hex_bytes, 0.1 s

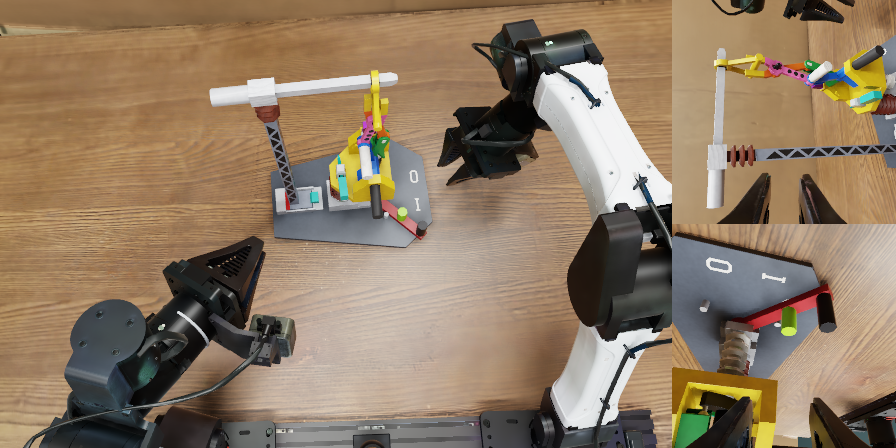R 137 751 337, -48 87 -14, 32 2 -95, 30. L -111 576 167, 53 30 79, -3 94 -34, 16. Camera 900, -3 94 33, 100 4 0

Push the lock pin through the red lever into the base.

800800800800800800AC87FE7FF804800800800D68
